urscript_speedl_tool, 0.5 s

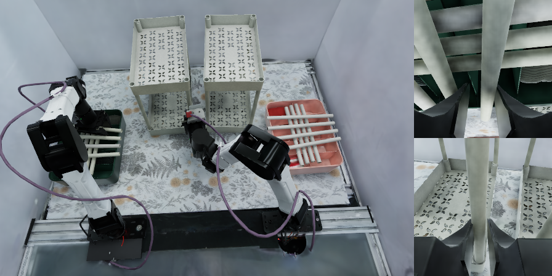R -81 801 567, -22 -6 97, 97 0 22, 14. L -411 844 512, 1 100 -2, 10 1 100, 31. Camera 929, -2 87 49, 100 2 0

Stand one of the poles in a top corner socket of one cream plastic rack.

speedl(in_tool([-0.001, 0.001, 0.000, 0.00, 0.00, 0.01]), a=5) # right
rq_move(255) # right
speedl(in_tool([-0.003, -0.002, -0.008, 0.00, -0.01, 0.01]), a=5) # left
rq_move(181) # left
